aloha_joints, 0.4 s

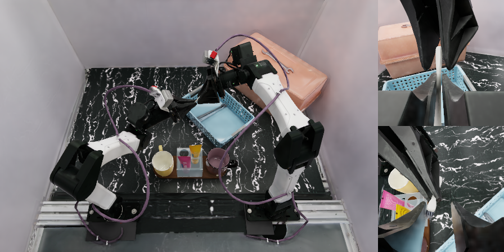R joints 20 104 106 -54 -63 -32, 337 -27 291, -6 93 -36, 97 -4 -26, 33. L joints -30 87 43 61 37 -4, 321 1 279, 36 -90 25, -92 -39 -9, 7. Camera -170 15 943, 51 0 -86, 0 -100 0
[-0.526, 1.521, 0.744, 1.070, 0.639, -0.066, 0.08, 0.356, 1.822, 1.853, -0.935, -1.107, -0.554, 0.39]

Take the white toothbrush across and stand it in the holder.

[-0.522, 1.520, 0.748, 1.077, 0.646, -0.072, 0.00, 0.367, 1.801, 1.857, -0.921, -1.105, -0.544, 0.00]
